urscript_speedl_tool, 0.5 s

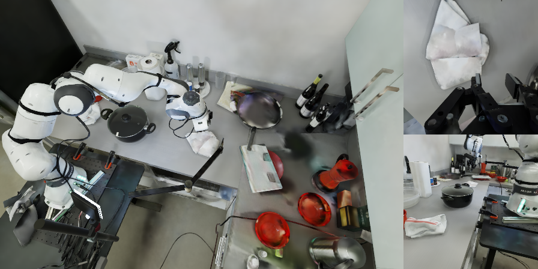R 30 951 620, 21 96 21, 60 -29 75, 44. Camera 1140, 0 86 51, 100 0 0

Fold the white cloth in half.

speedl(in_tool([-0.017, 0.008, 0.015, 0.00, -0.01, 0.08]), a=5)
rq_move(130)
